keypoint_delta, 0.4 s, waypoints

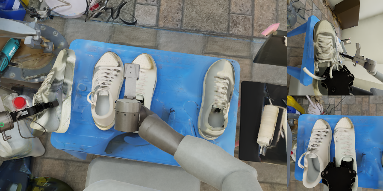R -52 1189 280, -5 94 34, 99 8 -9, 12. L -286 1112 259, 81 42 41, 46 -89 -1, 19. Camera 1269, 0 97 25, 100 0 0

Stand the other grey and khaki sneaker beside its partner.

R499504498514501499490499501 L502498500491517501508484501
